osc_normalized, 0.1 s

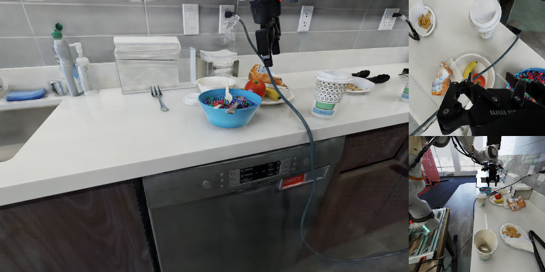R 611 157 149, -9 -32 -94, -47 85 -25, 88. Camera 197 662 248, 73 -46 -50, -54 -84 0

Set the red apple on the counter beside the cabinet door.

[0.056, 0.012, -0.021, -0.018, 0.019, 0.053, -1.00]
